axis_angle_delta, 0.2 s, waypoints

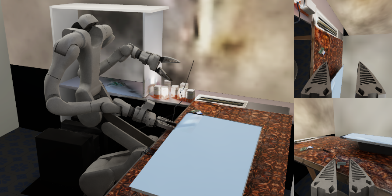R 523 -31 18, 90 27 -34, 29 -96 1, 53. L 445 247 258, 94 -1 -34, 34 2 94, 119. Camera 961 -1667 803, -32 88 -34, 94 34 0

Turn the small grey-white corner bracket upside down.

right position: 0.2 0.3 -0.4; rotation: 0.69 -0.71 0.17 0.5; gripper: 5.3
